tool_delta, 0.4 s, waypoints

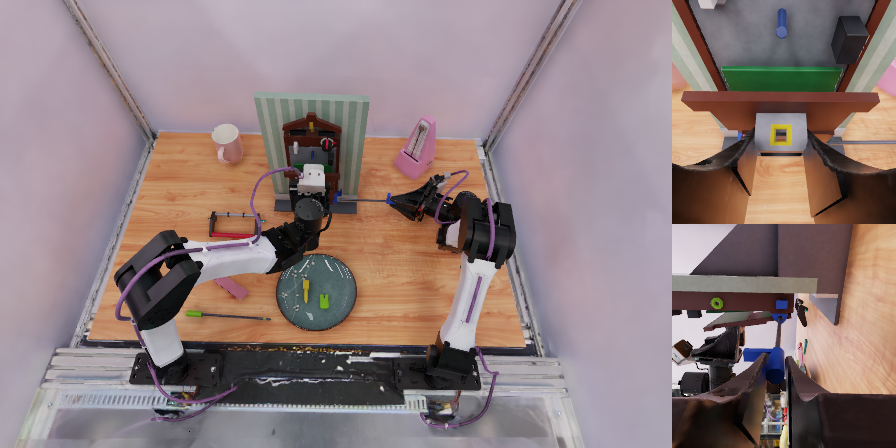R 187 828 563, -86 0 51, 0 100 0, 15. L -44 724 527, 3 11 99, 100 1 -3, 40. Camera 917, 2 86 50, 100 -2 0

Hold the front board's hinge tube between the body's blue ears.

R492501511500500501485 L500500500500500500460
